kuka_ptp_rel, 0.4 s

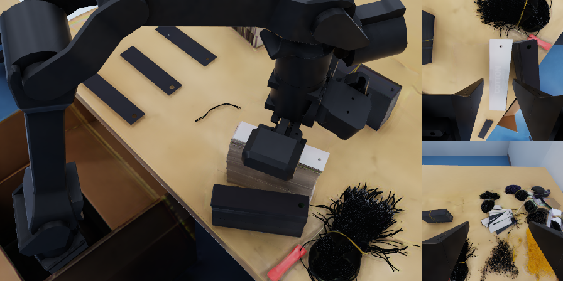R joints 1 69 73 -43 1 -1, 353 -207 297, 78 0 -62, 1 -100 2, 86. L joints -25 102 85 -73 -1 40, 296 71 128, 1 1 -100, -91 -41 -1, 43. Camera -38 -146 725, 37 39 -84, 74 -68 0

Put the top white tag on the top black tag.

L: PTP_REL {A1 0.00, A2 0.01, A3 -1.41, A4 1.41, A5 0.00, A6 0.00}
L: GRIP(44.2)
